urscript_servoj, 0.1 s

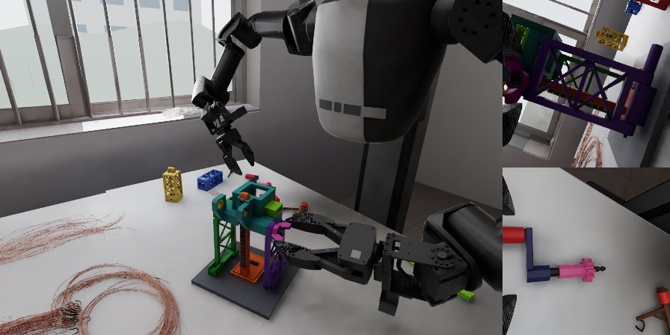R joints 115 -83 -63 -98 -4 -36 48, 96 -386 51, -27 50 -82, 93 35 -9, 78. L joints 3 53 -30 -99 -126 7 43, 377 100 155, 35 -93 -10, 87 36 -33, 45. Camera 712 435 479, -57 -73 -38, -79 61 1
servoj([2.0138, -1.4420, -1.0987, -1.7086, -0.0783, -0.6347, 0.8338]) # right
rq_move(40) # right
servoj([0.0449, 0.9203, -0.5307, -1.7266, -2.1928, 0.1248, 0.7465]) # left
rq_move(129) # left

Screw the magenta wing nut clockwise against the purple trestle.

rq_move(39) # right
servoj([0.0629, 0.9467, -0.5305, -1.7604, -2.4440, 0.2674, 0.6445]) # left
rq_move(168) # left
